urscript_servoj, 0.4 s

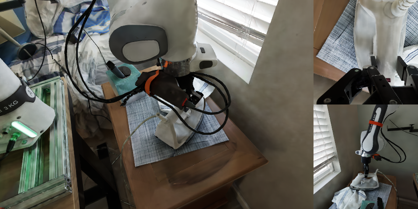R joints -40 25 17 -142 -8 168 -42, 454 -156 126, 7 7 -100, -43 90 3, 35. Camera 273 -488 551, 19 65 -74, 91 -40 -12
servoj([-0.6941, 0.4296, 0.2883, -2.4706, -0.1357, 2.9268, -0.7317])
rq_move(153)

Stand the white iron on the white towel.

servoj([-0.6471, 0.3096, 0.3617, -2.4371, -0.1160, 2.7630, -0.6273])
rq_move(255)
